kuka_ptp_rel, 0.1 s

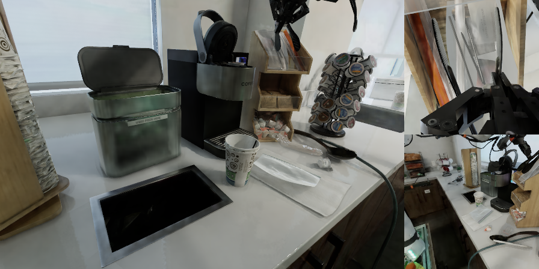R joints 9 10 -19 -92 -10 137 32, 742 -146 406, 54 -26 -80, 56 82 12, 5. Camera 265 497 340, 74 -53 -41, -57 -82 5

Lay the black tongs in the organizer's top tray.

PTP_REL {A1 -0.16, A2 0.54, A3 0.02, A4 0.59, A5 0.29, A6 -0.05, A7 -0.20}
GRIP(0.0)
